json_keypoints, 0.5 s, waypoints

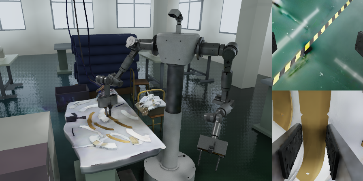R 355 -455 69, 0 0 -100, 91 -42 0, 26. L 538 420 25, 71 -1 -70, 0 -100 1, 94. Base. Head -50 50. Camera 1618 550 877, -81 -47 -34, -50 87 0
{"right": {"points": [354.9, -455.6, 189.3, 334.5, -445.9, 69.3, 376.3, -465.1, 69.4]}, "left": {"points": [452.7, 420.3, 109.9, 537.7, 362.6, 25.8, 538.0, 476.4, 25.1]}, "base": [0.0, 0.0, 0.000], "head": [-0.870, 0.872]}

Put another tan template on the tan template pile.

{"right": {"points": [335.1, -366.1, 153.9, 325.3, -363.2, 33.9, 344.7, -368.0, 33.8]}, "left": {"points": [452.9, 420.3, 110.1, 537.7, 362.5, 25.8, 538.1, 476.4, 25.1]}}
